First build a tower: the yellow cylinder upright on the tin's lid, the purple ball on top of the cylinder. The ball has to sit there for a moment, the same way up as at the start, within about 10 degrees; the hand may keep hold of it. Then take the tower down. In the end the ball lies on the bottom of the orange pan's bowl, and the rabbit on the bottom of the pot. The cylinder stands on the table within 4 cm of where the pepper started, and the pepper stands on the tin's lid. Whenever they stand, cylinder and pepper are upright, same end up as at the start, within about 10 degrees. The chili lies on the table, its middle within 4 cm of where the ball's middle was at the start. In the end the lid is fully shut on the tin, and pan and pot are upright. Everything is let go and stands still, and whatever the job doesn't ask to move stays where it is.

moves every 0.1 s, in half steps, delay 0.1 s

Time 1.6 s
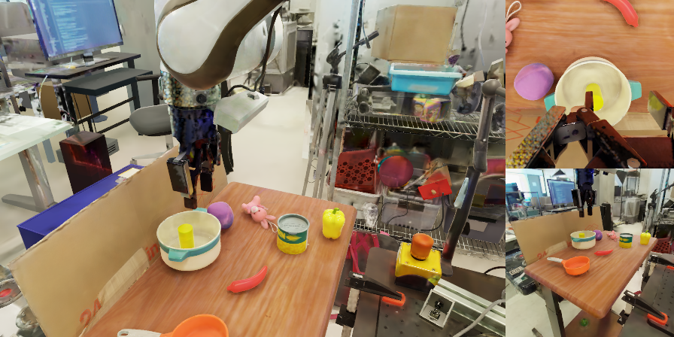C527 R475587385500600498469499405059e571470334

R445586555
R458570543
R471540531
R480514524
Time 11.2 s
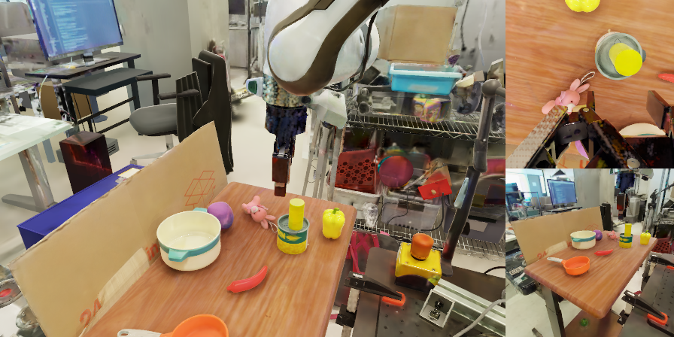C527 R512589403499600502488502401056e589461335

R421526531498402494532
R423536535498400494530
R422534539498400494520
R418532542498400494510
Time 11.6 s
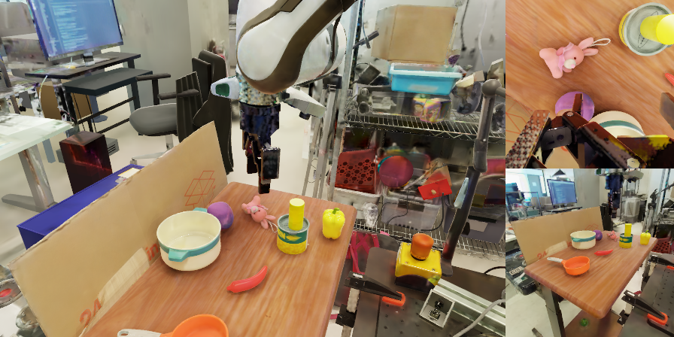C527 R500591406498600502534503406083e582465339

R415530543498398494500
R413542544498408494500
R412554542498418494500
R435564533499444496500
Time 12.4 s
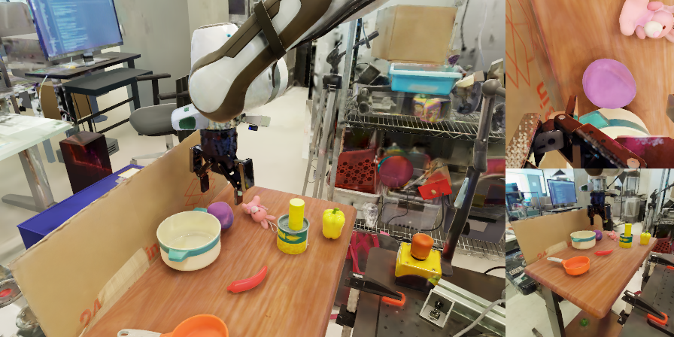C527 R482605414500600500583501445088e567482352

R493490506502492499500
R494490502502492499500
R498492499499492498500
R499496498499492498500
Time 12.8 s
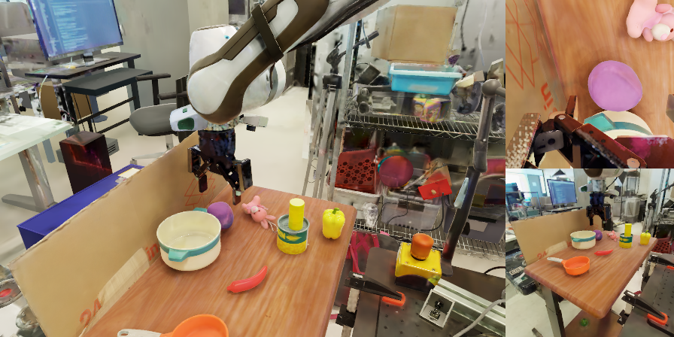C527 R481605415499600501584501446088e567483353

R504498499
R504500501
R504500499
hold
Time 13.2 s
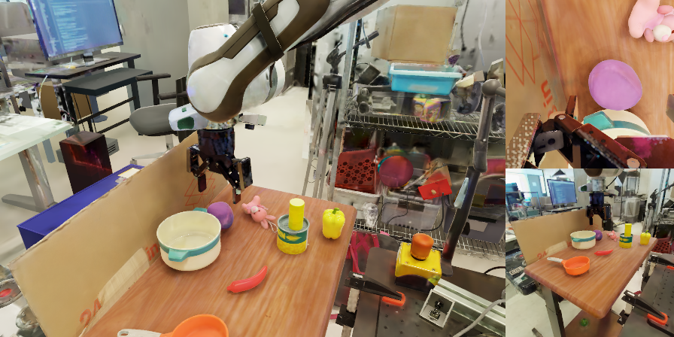C527 R481605415500600501586501448088e567483353

hold
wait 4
R495524504500496500500
R491550507500490500500
R490566507500492500500
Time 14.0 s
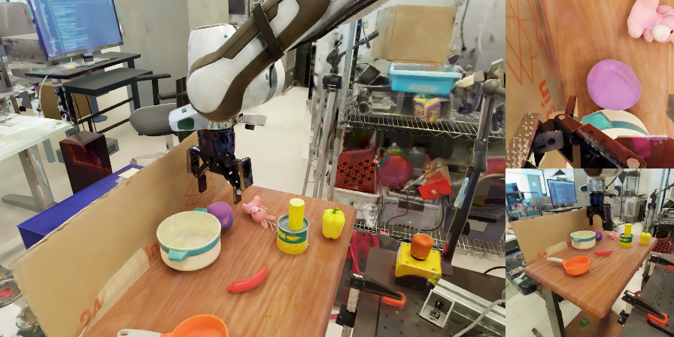C527 R481606415500600500586500450088e567484353

R488574508
R486556508501498504460
R486534510504498505460
R486512510504500505460
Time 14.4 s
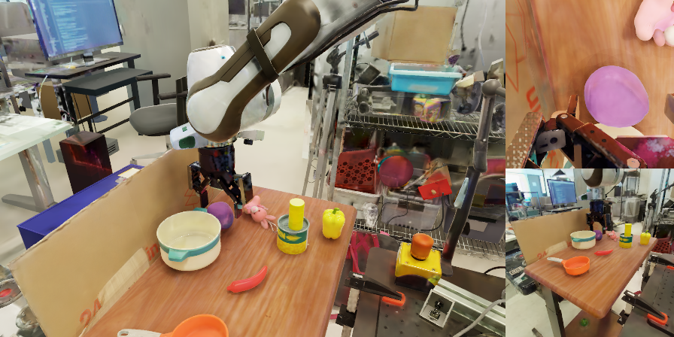C527 R482615414502600499588498452080e564488355

R486502510504500505460
R488498508504500505460
R491500507504500505460
R493502504503500503460
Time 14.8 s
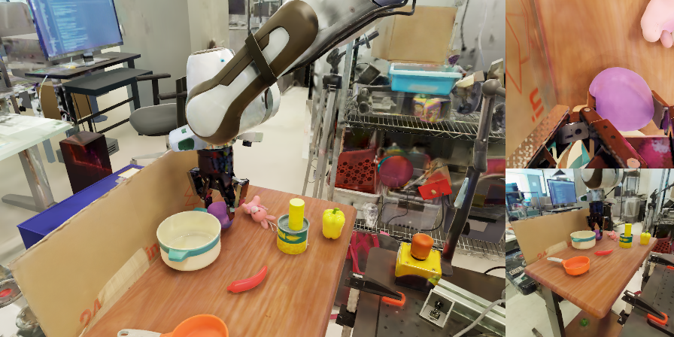C527 R480615415501600500588499452054e564489356

R496504501501500502460
R500504500
R500504500
hold
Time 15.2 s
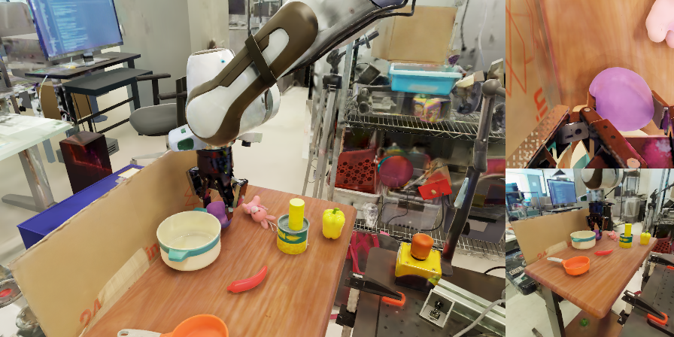C527 R480616416500600500588500452054e564489356

hold
R507488494
R514476490
R514458490
R514442490
R519428486
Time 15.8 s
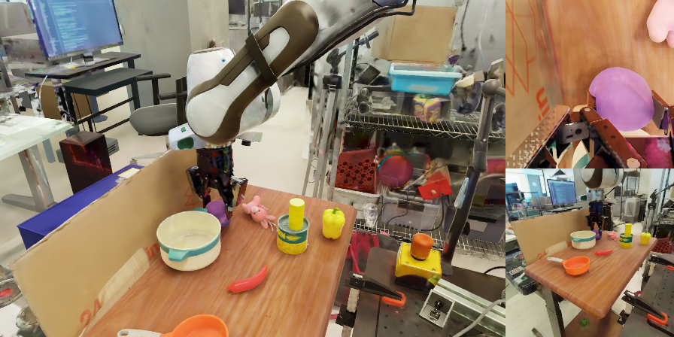C527 R479614416499600501588501452054e564489356

R526420482
R546404472
R563390465
R602378448
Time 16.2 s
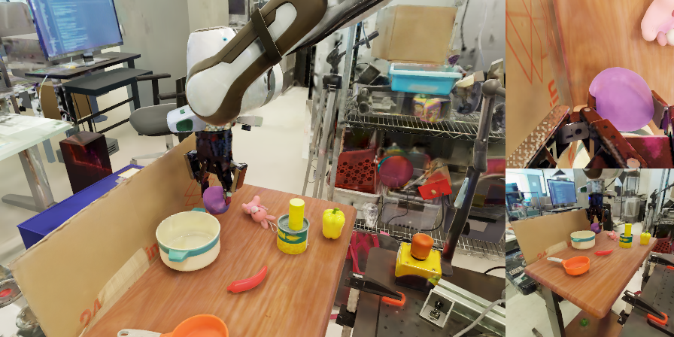C527 R479604417498600502588503452054e568483353

R637372434
R667386416
R687400405
R682430402
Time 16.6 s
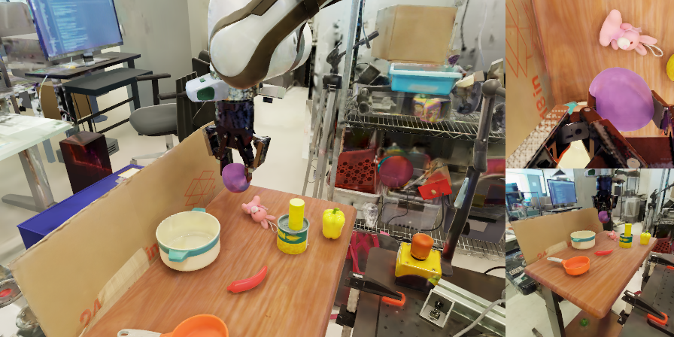C527 R493589413499600503588502453054e579470346

R670452405
R629488421
R591518441
R555522459
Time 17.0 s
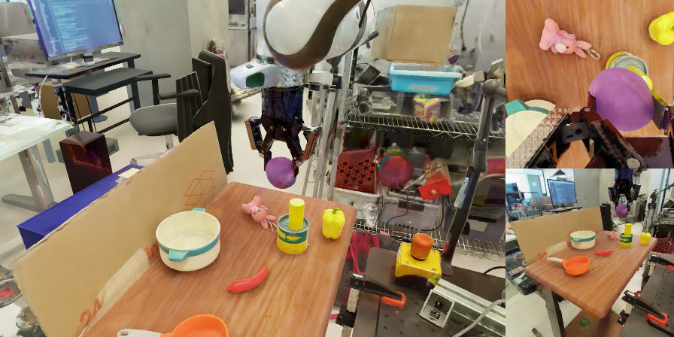C527 R514582403502600502588499453054e593459335

R532518472
R518504484497504505490
R511496488497504505490
R510492491
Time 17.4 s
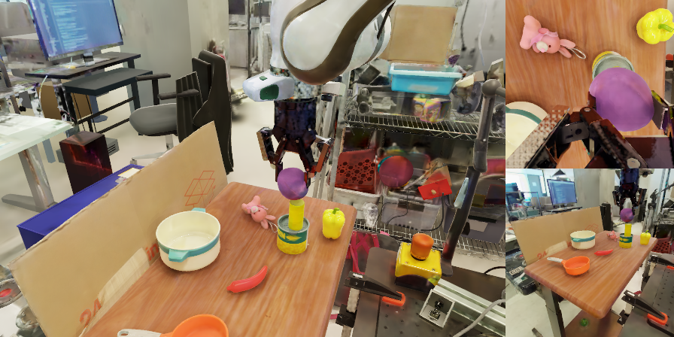C527 R518586400502600502588499453054e595458333

R512492490
R512492492
R509492493
R505496494
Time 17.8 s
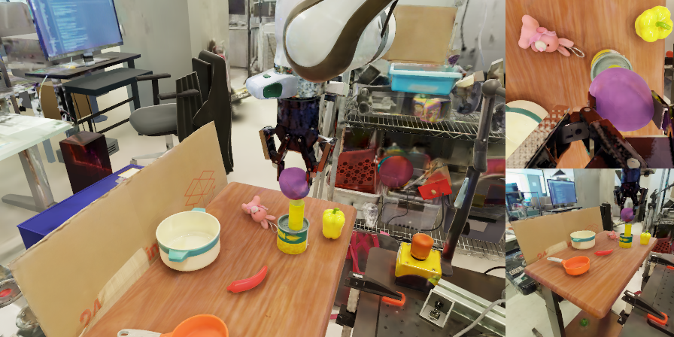C527 R519585399500600500588500452054e596457332

R501498496
hold
R496502499
R496502501
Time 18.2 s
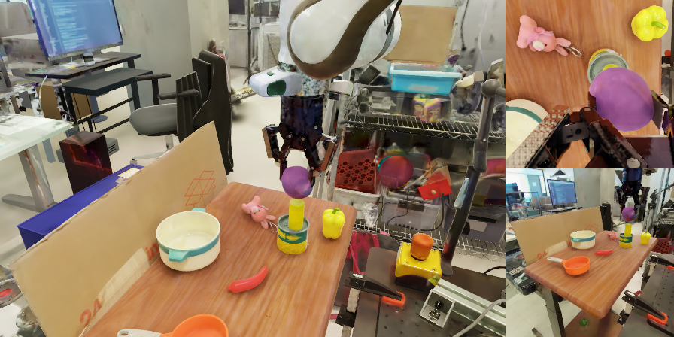C527 R520585399499600500588501452054e597457331

R496502501
R497502503
R497502503
R497502503
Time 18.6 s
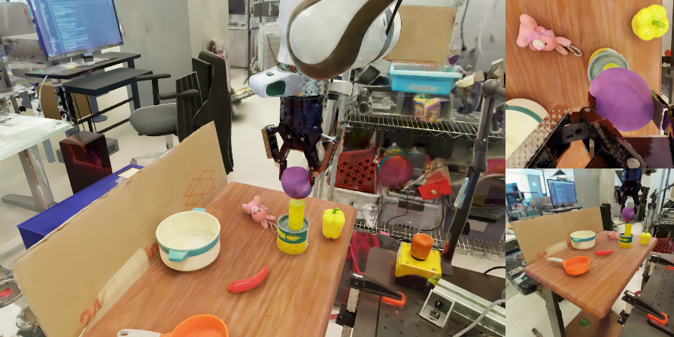C527 R520585398500600500588501452054e597457331

R497502503
R497502503
R497502503
R497502503
R497502503
R497502503
R497502503
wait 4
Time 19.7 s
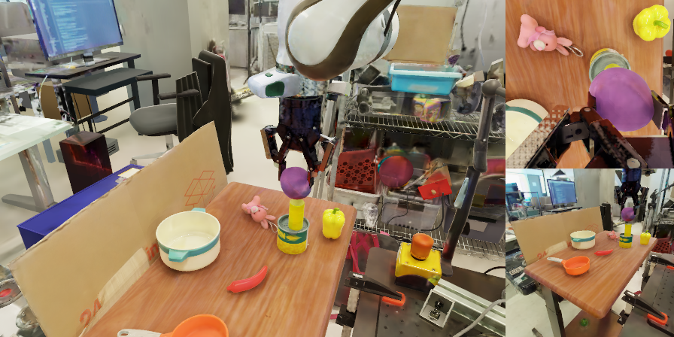C527 R520585399500600500588501452054e597457332

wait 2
R503504497
R505510494
R505516494
R505520494
R505518496
R505518496
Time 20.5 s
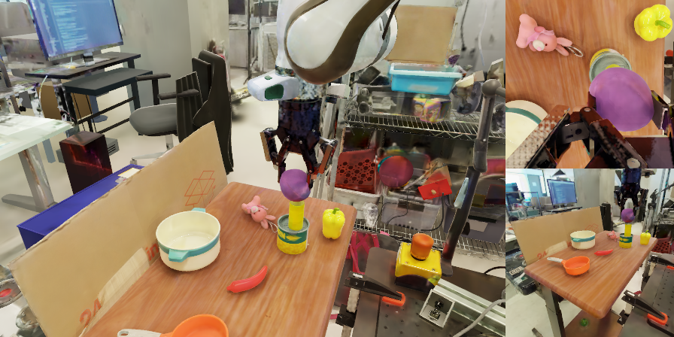C527 R519587399500600500588500452054e596458333

R507518496
R507514494
R507516494
R507518494
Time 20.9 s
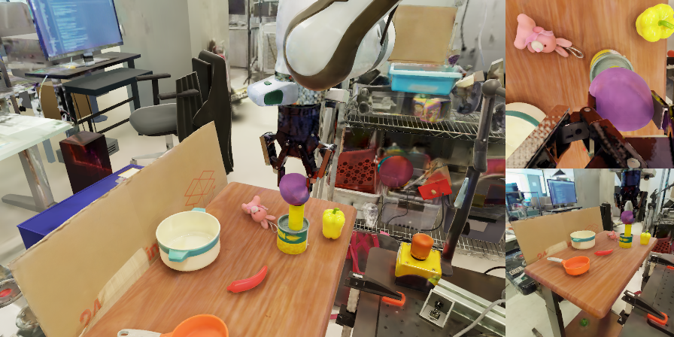C527 R519589399500600500588500452054e595458334

R507516494
R509522493
R509526493
R509524493
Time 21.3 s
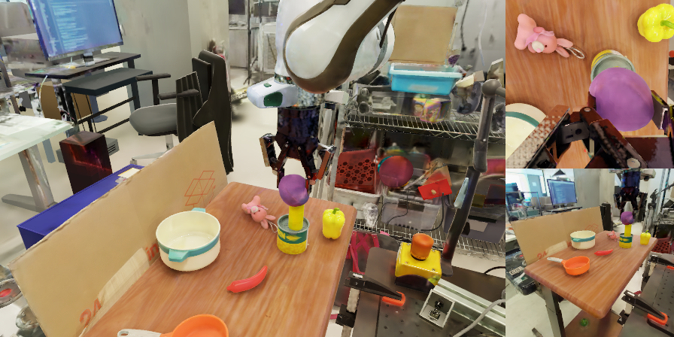C527 R519589399499600500588501452054e594458334

R500500500
hold
hold
hold
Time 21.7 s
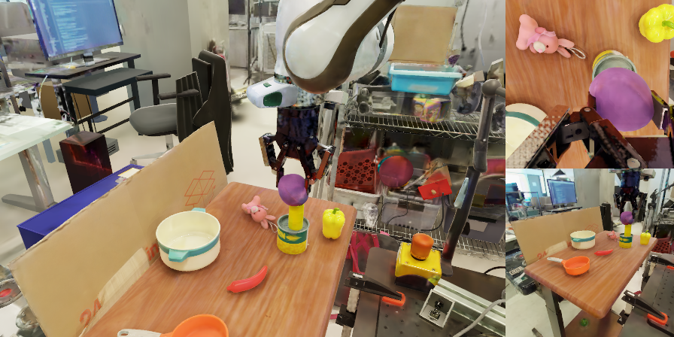C527 R519589400499600500588501452054e594458334

R501502498
R501502498
R503502497
R504502499
R504502499
R504502499
R504502499
R504502499
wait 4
R500480494
R497460488
R474452453500504500490
R452448418500508500490
R428466381501512502490
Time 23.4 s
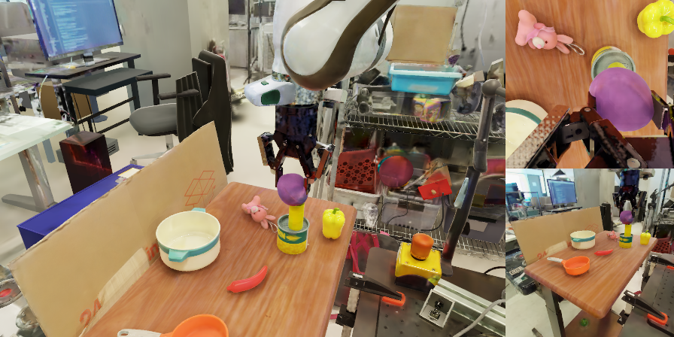C527 R517588397500600500587500451054e594458333

R415486356501516502490
R412508344501520502490
R416522345502522499490
R414530352502524501490
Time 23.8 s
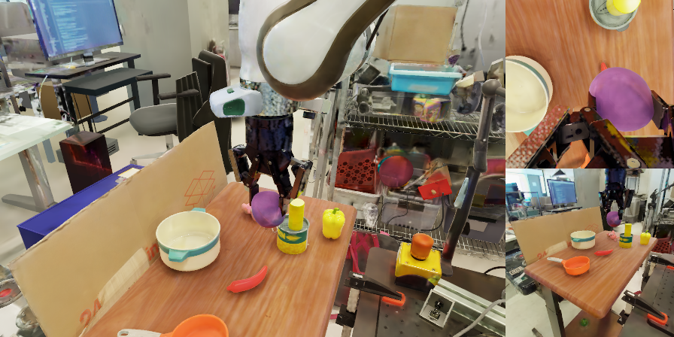C527 R504587375501600499584499445054e592458328

R408536360503524503490
R406540369504524505490
R403544374504522505490
R409548393503518503490
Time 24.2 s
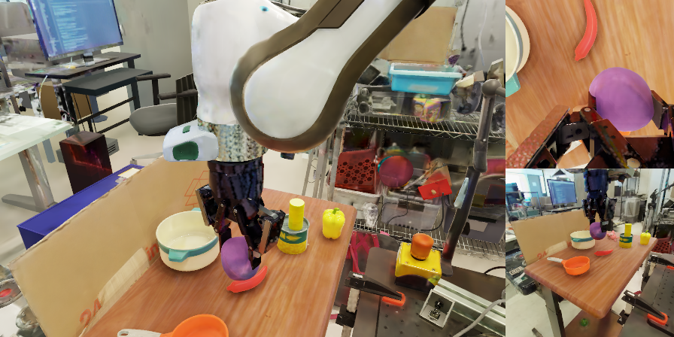C527 R493593352502600499577498436054e586460326

R413552408501514504490
R431554443502510506490
R445556468502506506490
R462538490502504506490
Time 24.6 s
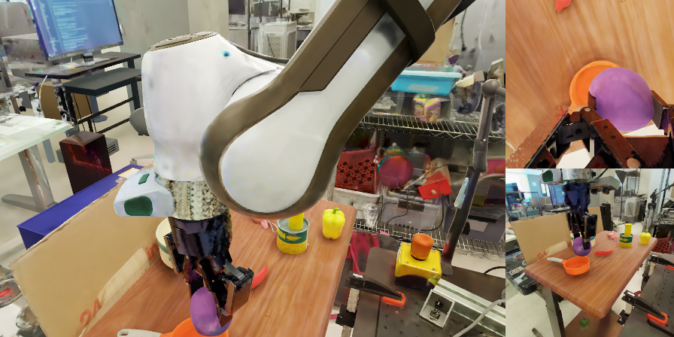C527 R485602337503600500573498432054e577464325

R470516503502504506490
R474498505502504506490
R477488507502502506490
R479484506502502506490
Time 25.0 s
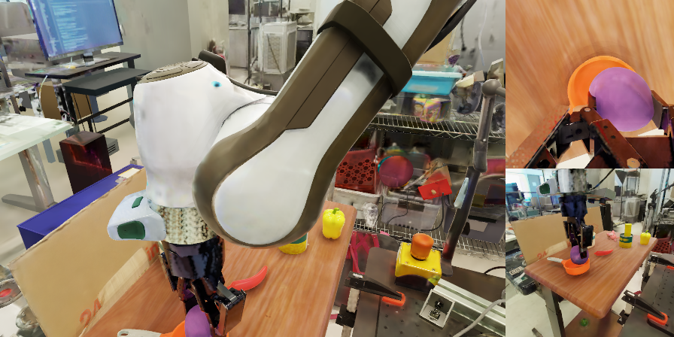C527 R483607336503600500573498431054e573467326

R481486506502502506490
R485490504
R490494503
R496496501
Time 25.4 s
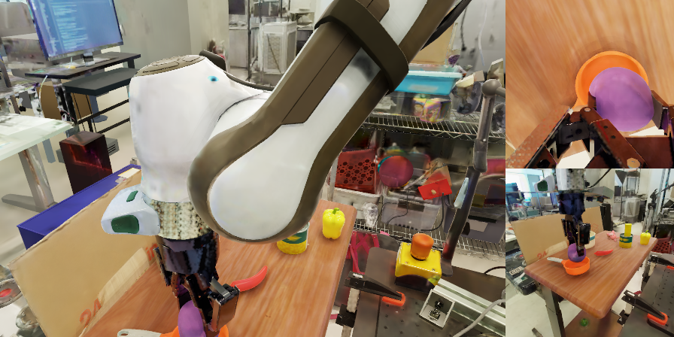C527 R480605336501600500572500431054e573467326

hold
hold
hold
hold
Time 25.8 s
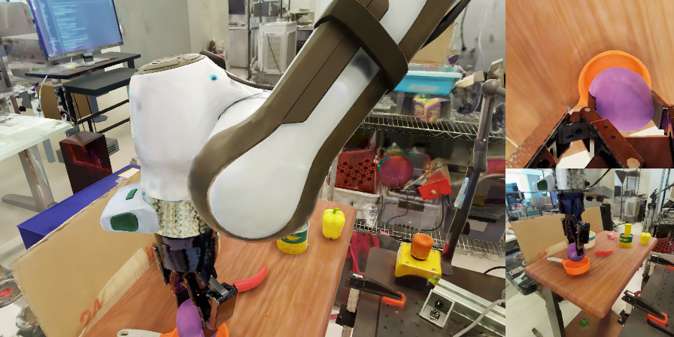C527 R480605337500600501572500430054e573467327

hold
hold
hold
hold
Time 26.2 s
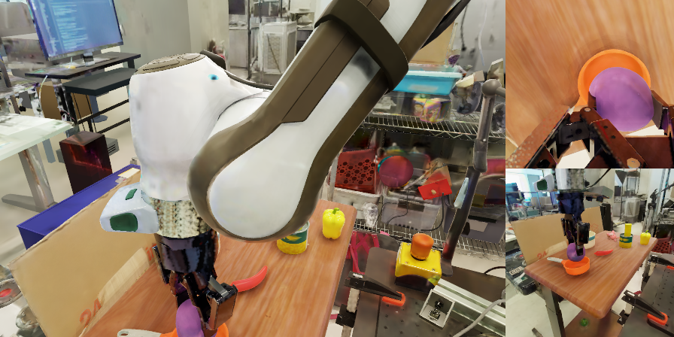C527 R480605336500600500572500431054e572467327

hold
R498516501
R492530500
R490548501
R490562501
R490562503
R491556505
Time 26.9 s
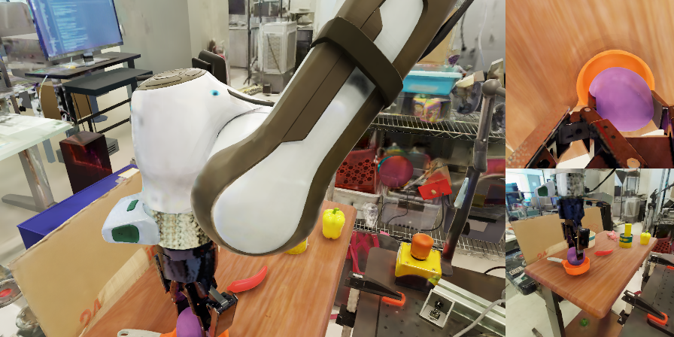C527 R480610336500600500572500431054e570469328

R490538507500500500520
R490522507502500499520
R490512507502500499520
R490508507502500499512
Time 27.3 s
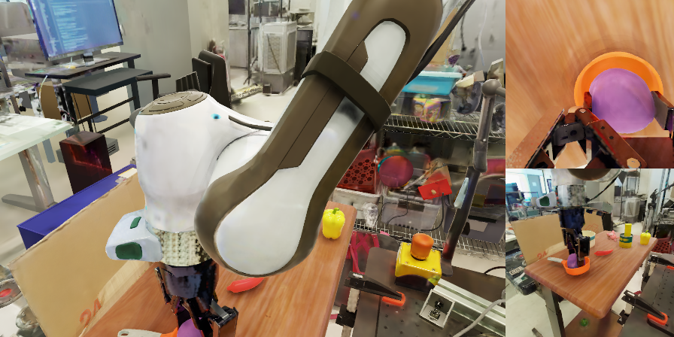C527 R480614336500600500572500431066e567471329

R491508507
R493510506
R495510506
R497508503
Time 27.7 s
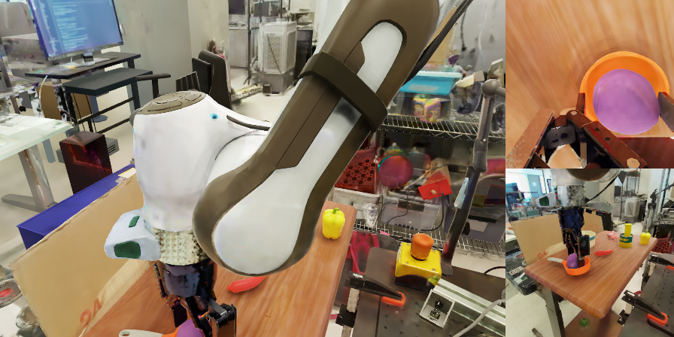C527 R479615336500600500572500431073e567471329

R496504501
R498502499
hold
hold
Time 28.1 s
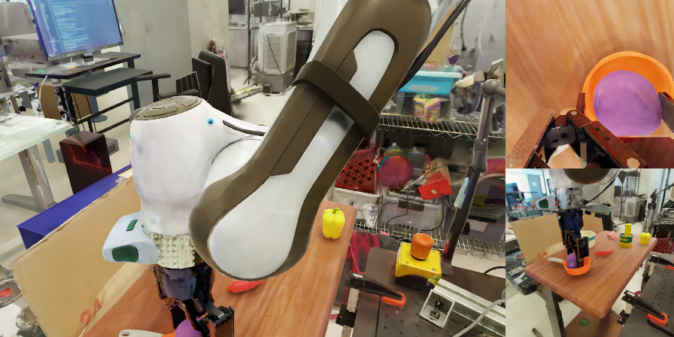C527 R478616336500600501572500431073e566472329

R510486499
R516474499
R518454499
R519438501
R533418520499504498500
R548406536498508499500
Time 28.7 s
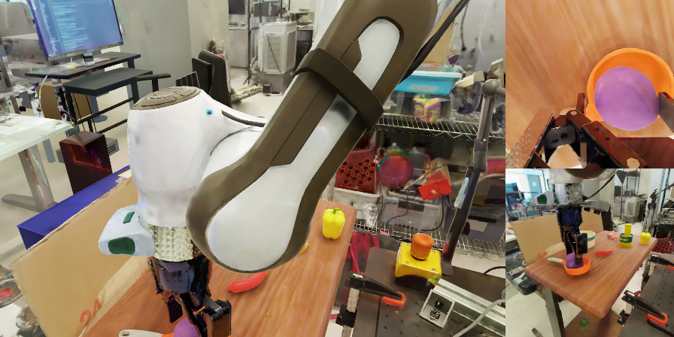C527 R477612337499600502572502431073e568471328

R573418573497518497475
R594436604495526497475
R605466620495532497478
R608490621495534497488
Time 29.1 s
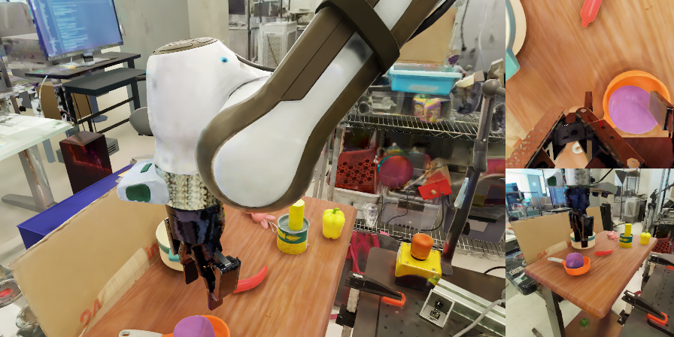C527 R483602350499600503564503423055e575465329

R595512598495526497500
R578526575494520500500
R551538541494512502500
R532546518495506504500
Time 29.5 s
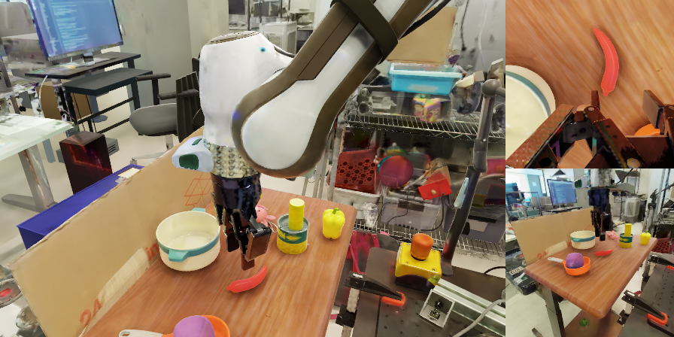C527 R495603368502600503552501414048e579464332

R516538499495500504500
R510524491495498504500
R506512492495498504500
R506502492
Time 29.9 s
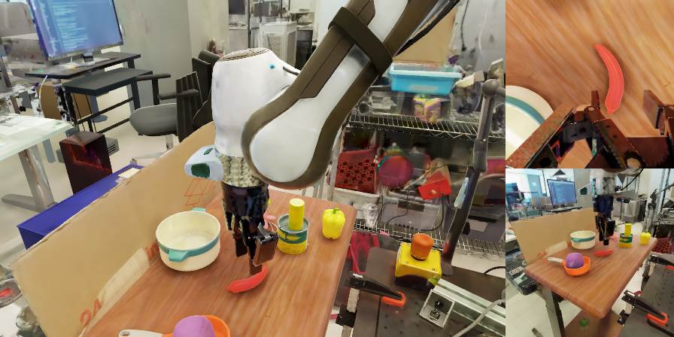C527 R498609370502600502550501413048e578465334

R506498492
R506498492
R507498494
R509498495
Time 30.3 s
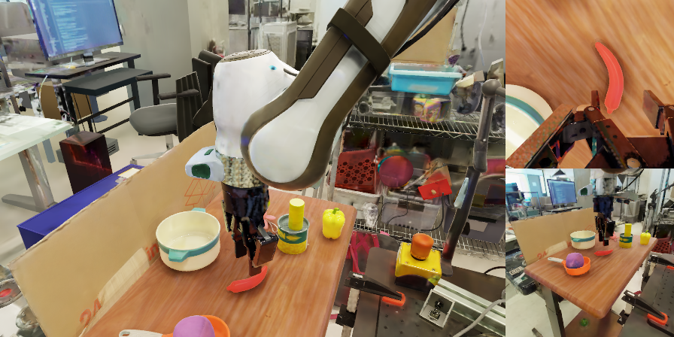C527 R497609370501600501550500413048e578466334

R507496494
R505494494
R503494495
R501494498
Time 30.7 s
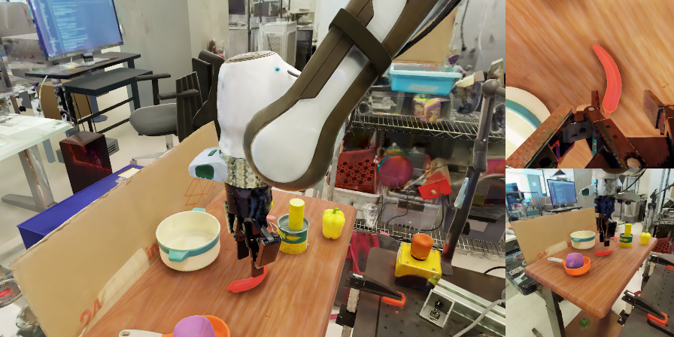C527 R498609369500600500551500414048e578465335

R500496500
hold
hold
hold
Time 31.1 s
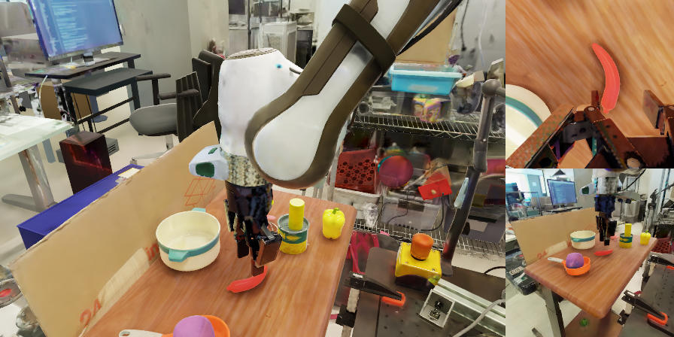C527 R498608369500600500551500414048e579465334

hold
R496518501
R492534502
R490554503500498500500
R488572503
R489572505
R490566507
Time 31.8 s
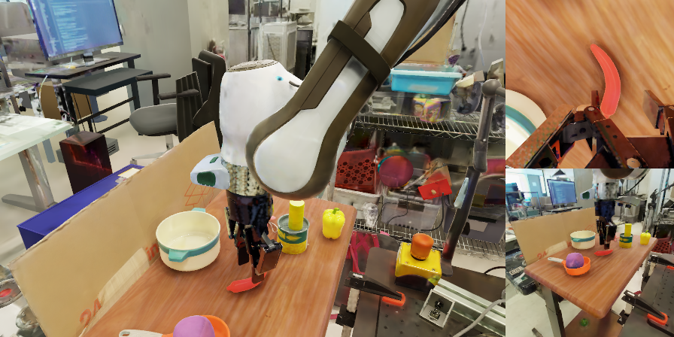C527 R498613368500600500551500414048e577467336

R488546510
R487528514
R486516517504498499460
R484510517504498499460
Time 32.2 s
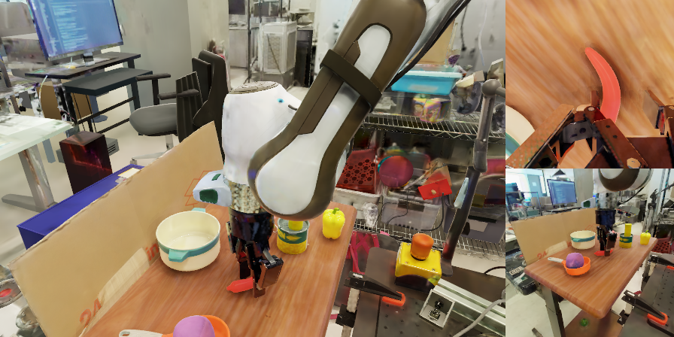C527 R499619367500600499551499414047e573470338

R486510517504498499460
R488510516504498499465
R491512513503498497476
R494512508503498497483
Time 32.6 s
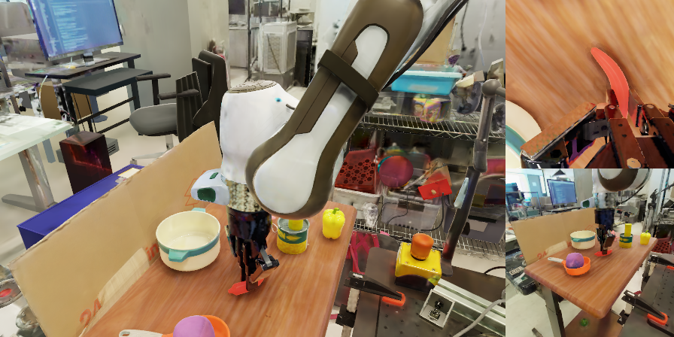C527 R498619369499600499551500414016e573470338

R497512503501500498484
R500512500501500498485
R501512498499502498485
R503512497
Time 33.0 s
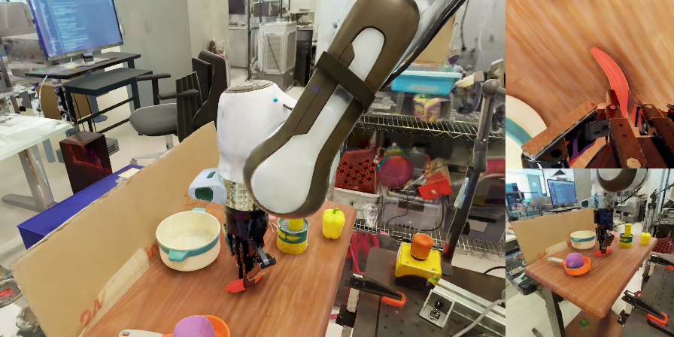C527 R497619370499600501552501415016e573470338

R503512497
R503512497
R503512497
R511498495
R516486491
R517458493
R515430494
R507394519499526496490
R500364542499548498490
R492374559498574499490
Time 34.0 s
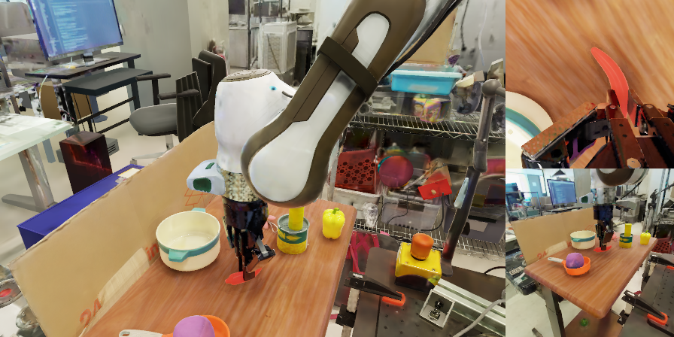C527 R496613372500600501548501412016e575468337

R487396564498590501490
R487432556496600499490
R483458549496602499490
R481476543494604500490
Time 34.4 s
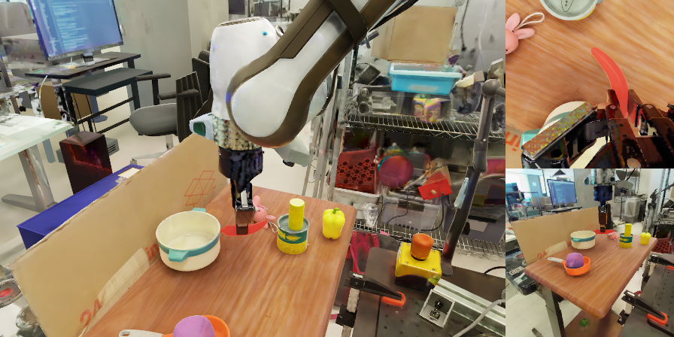C527 R494599384500600503506503400016e579465335

R477484542494604500490
R475490543494604500490
R473490543494604500490
R471490544494604500490
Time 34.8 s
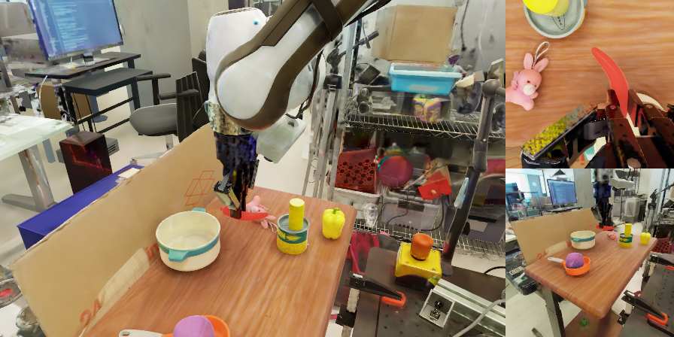C527 R492597393500600503455503411016e576467337

R471490544494604502490
R471490544494606502490
R472490546494606502490
R469492551494606500490
